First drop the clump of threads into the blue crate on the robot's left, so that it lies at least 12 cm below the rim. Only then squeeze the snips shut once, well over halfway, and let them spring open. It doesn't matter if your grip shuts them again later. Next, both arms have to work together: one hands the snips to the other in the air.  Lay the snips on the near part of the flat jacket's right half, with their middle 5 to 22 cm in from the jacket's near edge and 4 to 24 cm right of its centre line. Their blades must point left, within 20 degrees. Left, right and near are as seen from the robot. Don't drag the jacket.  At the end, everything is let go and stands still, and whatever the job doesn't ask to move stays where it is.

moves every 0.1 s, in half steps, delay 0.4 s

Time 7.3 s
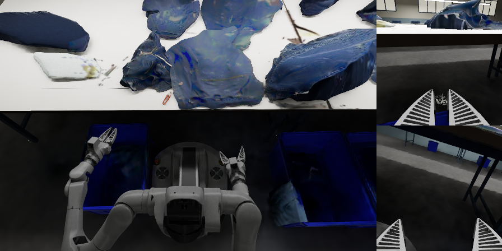C559 R561788377499541591595473513119e537744217 L383777400520531593598498479022e384734239

L463624473487490503500
L463624473487488503500
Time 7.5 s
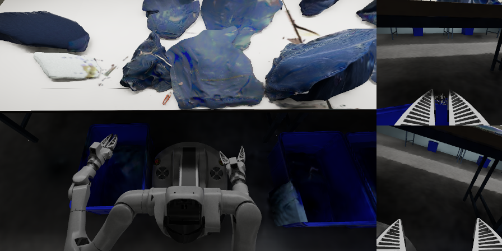C559 R561788377499541591595473513119e537744217 L380791397517536592599498483022e385736238

L463624473487488503500
L463620475489490504500
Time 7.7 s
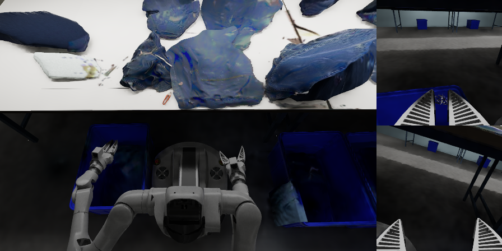C559 R561788377499541591595473513119e537744217 L377805394514541590599498486022e386738239

L464616477489490504500
L468600480489492504500
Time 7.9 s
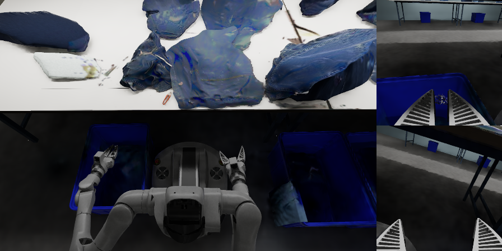C559 R561788377499541591595473513119e537744217 L373818391510545589599498490022e386741241

L473584483491492504500
L478564489495494503500
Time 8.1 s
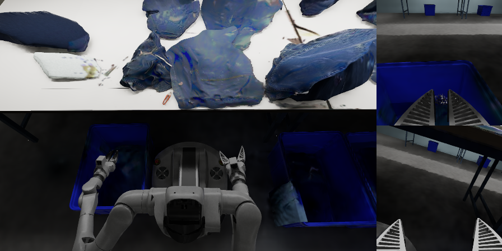C559 R561788377499541591595473513119e537744217 L370831388507549587600498494022e387745243

L483550492496496501500
L492526498498498501528
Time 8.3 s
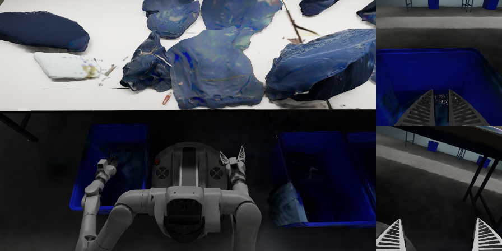C559 R561788377499541591595473513119e537744217 L367842385504553585600498497022e387748245

L498508501500500502528
L498502500500500502515
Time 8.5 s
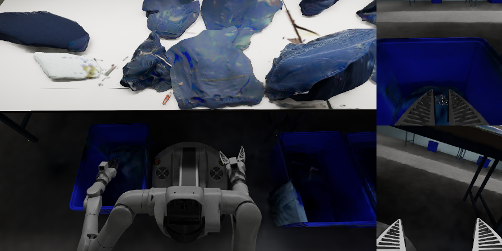C559 R561788377499541591595473513119e537744217 L365849384501555583600499499022e388750247

L500504498
L500504498
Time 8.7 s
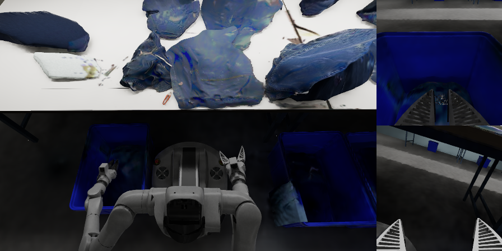C559 R561788377499541591595473513119e537744217 L364852383500556583600499500035e388751248

L500504498
hold
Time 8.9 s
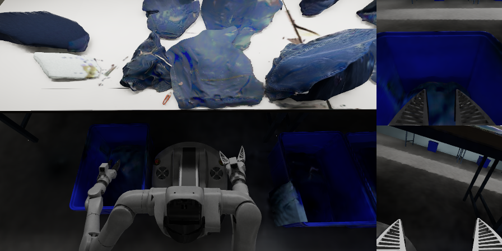C559 R561788377499541591595473513119e537744217 L364852384500556583600500500049e388752249

hold
hold
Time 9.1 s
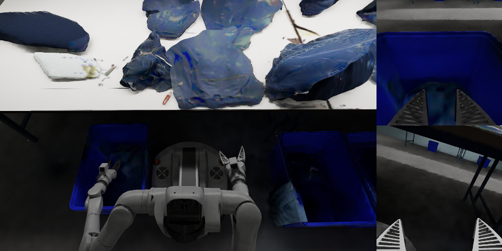C559 R561788377499541591595473513119e537744217 L364852384500556583600500500049e388752249

hold
hold
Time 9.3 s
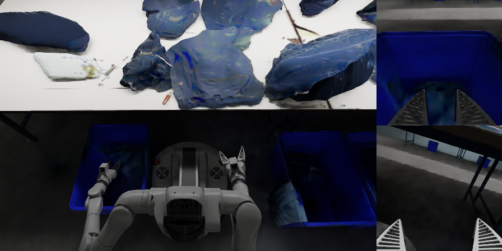C559 R561788377499541591595473513119e537744217 L364852384500556583600500500049e388752249

hold
hold
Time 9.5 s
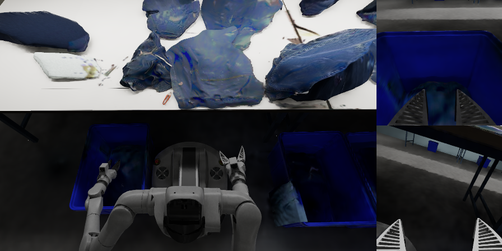C559 R561788377499541591595473513119e537744217 L364852383500556583600500500049e388752249

hold
hold
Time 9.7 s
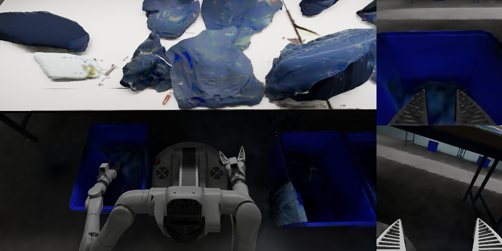C559 R561788377499541591595473513119e537744217 L364852383500556583600500500049e388752249

hold
hold
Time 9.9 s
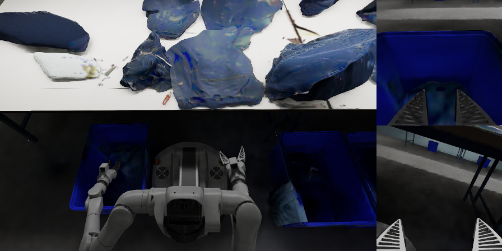C559 R561788377499541591595473513119e537744217 L364852383500556583600500500049e388752249

hold
L514482501502502499500
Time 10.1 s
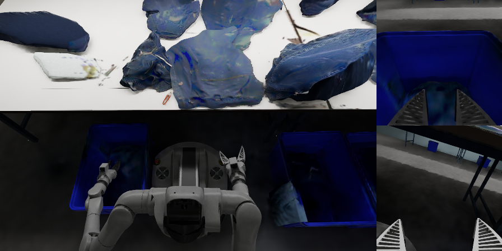C559 R561788377499541591595473513119e537744217 L364852383500556583600500500049e388752249

L528462504506502499500
L540438505508502500500
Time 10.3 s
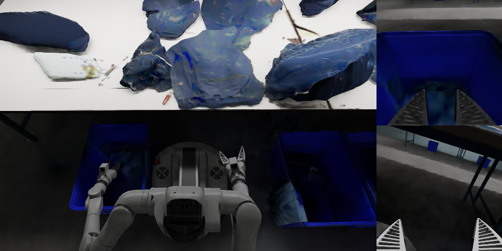C559 R561788377499541591595473513119e537744217 L364852383500556583600500500049e388752249

L550422505511502498500
L565408505513504497500
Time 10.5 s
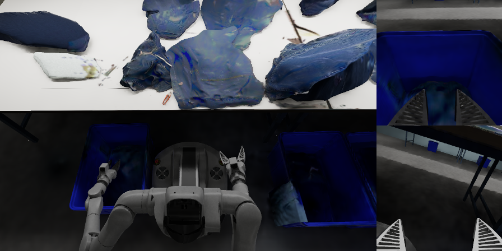C559 R561788377499541591595473513119e537744217 L366851384501556583600500499049e388751248

L573398505513504497500
L577392505515504499500
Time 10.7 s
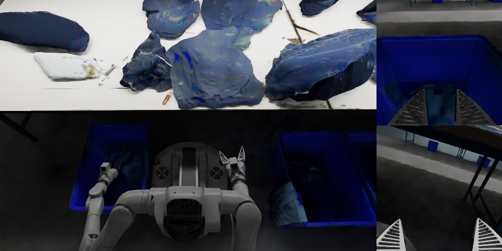C559 R561788377499541591595473513119e537744217 L368847385501554584600501498049e389750246

L579390504515504499500
L577386505515504497500
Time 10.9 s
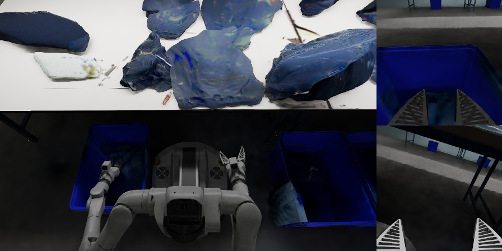C559 R561788377499541591595473513119e537744217 L376835386503549587600500497049e390747241

L577388505515504497500
L579390506515506497500
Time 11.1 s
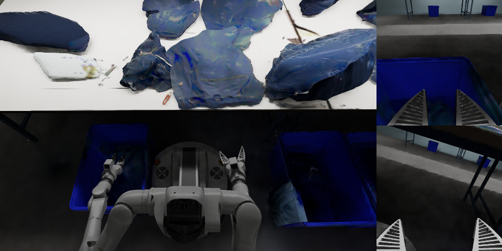C559 R561788377499541591595473513119e537744217 L384824387504544590600500495049e391744236

L578388508515506497500
L576388507515504497505
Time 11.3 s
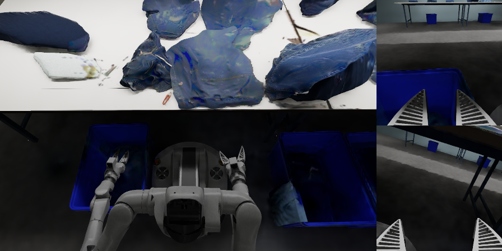C559 R561788377499541591595473513119e537744217 L392812388506539592600500494049e393741232

L576386507515504497505
L578386508515504499500
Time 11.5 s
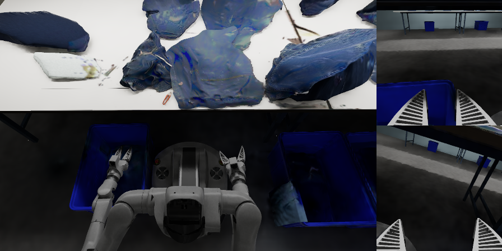C559 R561788377499541591595473513119e537744217 L400801389508534594600500492049e394738229

L578388508515506499500
L581390513515506499500
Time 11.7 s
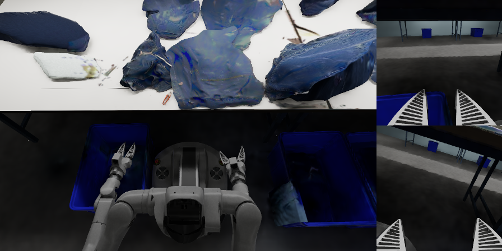C559 R561788377499541591595473513119e537744217 L408789390509528595600500490051e395736227

L580390517513506499500
L587392530511510498505
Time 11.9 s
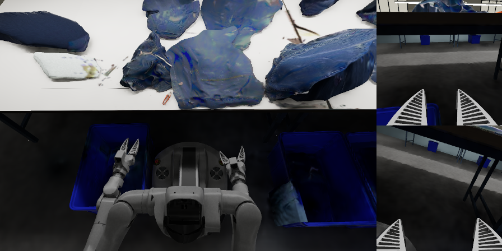C559 R561788377499541591595473513119e537744217 L416777391511523597599501489053e395734226

L587394543508512500505
L590402562504516501500
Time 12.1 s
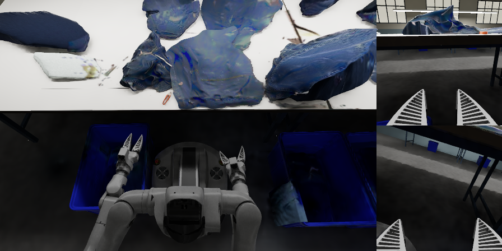C559 R561788377499541591595473513119e537744217 L424766392512518598599501487053e395734226

L592408575501518502500
L585416594498522508500e405500714
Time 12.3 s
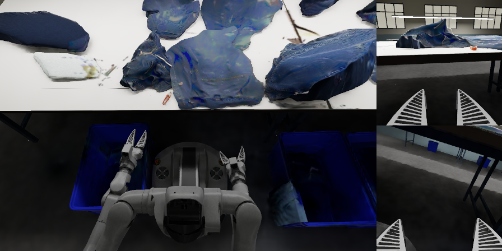C559 R561788377499541591595473513119e537744217 L432755395515515598599501485055e393737230

L574424607496522509500e409436723
L556440605494518509500
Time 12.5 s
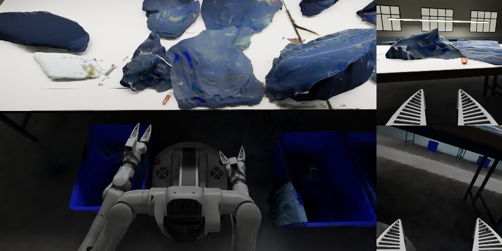C559 R561788377499541591595473513119e537744217 L438749399518515597598499482057e389740238

L543452598494516509500
L526458582494512507500
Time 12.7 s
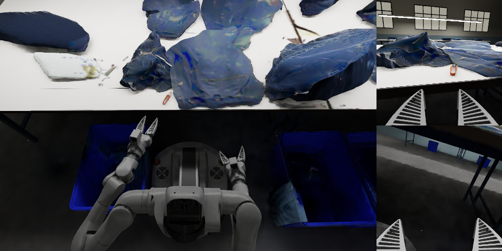C559 R561788377499541591595473513119e537744217 L450741409527518595596498473057e378743261

L517462568497510505500
L507470539e499462539
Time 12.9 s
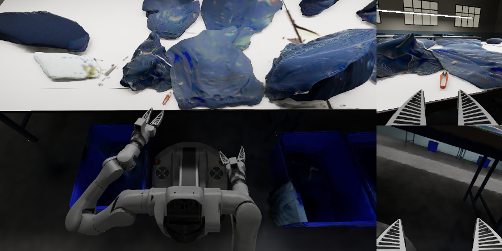C559 R561788377499541591595473513119e537744217 L457738419533523591594499466057e371735280

L496470518e501502513
L499488504
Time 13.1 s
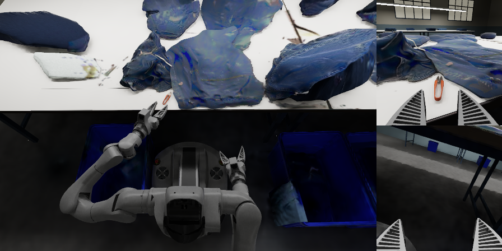C559 R561788377499541591595473513119e537744217 L461737427537528589592499461057e369724292

L498496501
hold
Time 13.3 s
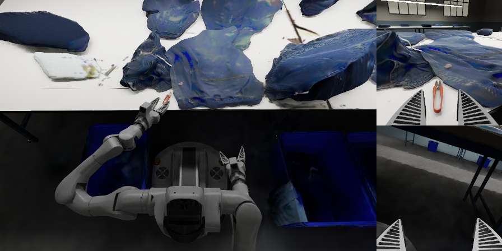C559 R561788377499541591595473513119e537744217 L462734431539528588591500459057e369719297

hold
hold
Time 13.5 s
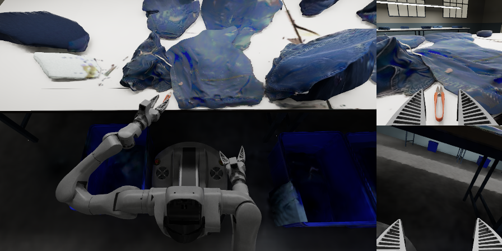C559 R561788377499541591595473513119e537744217 L462733432539528588591500459057e369719298

hold
hold
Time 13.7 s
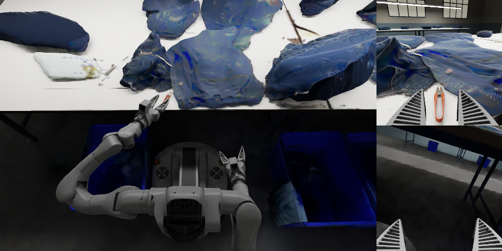C559 R561788377499541591595473513119e537744217 L462733432539528588591500459057e369719298

hold
L502510509496500501492
L505520515491500504492
L507512522493500504487e505494542
L506506528495498505492e509520549
L509504523495500503500
L506498518
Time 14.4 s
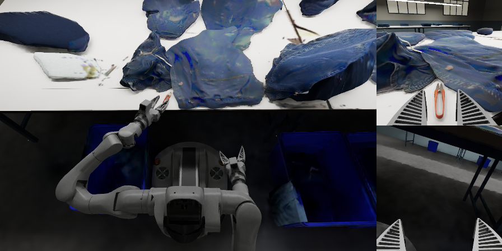C559 R561788377499541591595473513119e537744217 L463738432539533586591499459049e369718300

L504508509e507536516
L505514505e507542512
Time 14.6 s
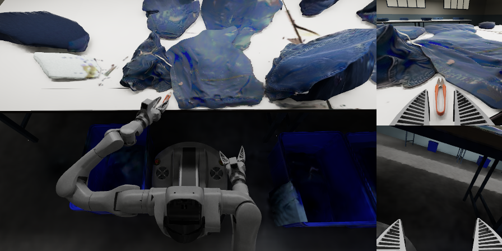C559 R561788377499541591595473513119e537744217 L463740434538536585591500460041e369717303

L504512501498500500492
L502504500498500500492
